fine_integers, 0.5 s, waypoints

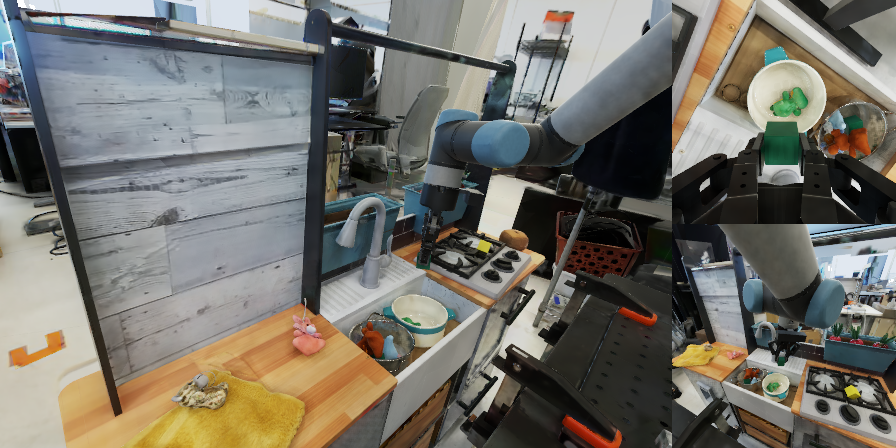R 670 -120 93, -7 16 -98, -55 82 18, 27. Camera 327 458 429, 68 -61 -40, -64 -77 9
66987,-12047,9312,8968,-29736,-2799,2713

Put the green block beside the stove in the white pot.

61642,-11165,1677,9756,-28863,-3542,3
